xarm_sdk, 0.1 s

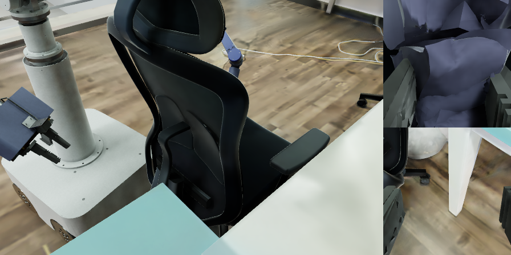R 374 -299 875, 63 34 -70, 48 -88 1, 41. L 413 360 541, 19 -66 -73, -96 -27 0, 24. Camera 906 -510 1353, -46 62 -64, 80 60 0
right.set_servo_cartesian([374.3, -298.6, 874.7, 179.5, -45.4, 28.8])
right.set_gripper_position(421)
left.set_servo_cartesian([412.5, 360.0, 540.9, -179.7, -43.4, -74.5])
left.set_gripper_position(252)

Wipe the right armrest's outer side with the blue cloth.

right.set_servo_cartesian([374.5, -298.8, 874.5, 179.5, -45.4, 28.9])
right.set_gripper_position(426)
left.set_servo_cartesian([412.5, 360.1, 536.7, -179.9, -43.5, -74.3])
left.set_gripper_position(0)
